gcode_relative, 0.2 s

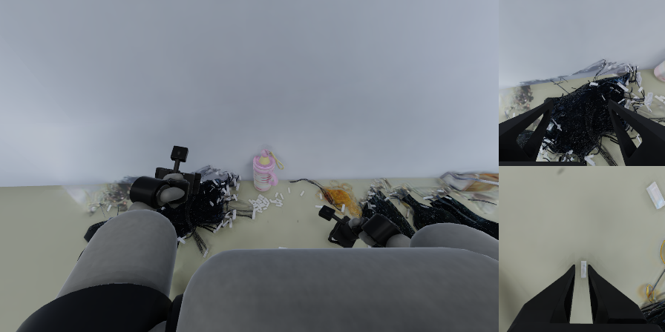R 322 -258 13, 16 19 -97, 72 -70 -2, 20. L 462 290 200, 74 12 -66, -3 -98 -21, 89. Base. Camera 63 62 678, 69 -1 -72, -1 -100 0

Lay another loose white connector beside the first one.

T1 G91 G1 X0.3 Y-0.2 Z1.2 A0.0 B0.0 C0.0 S21.6
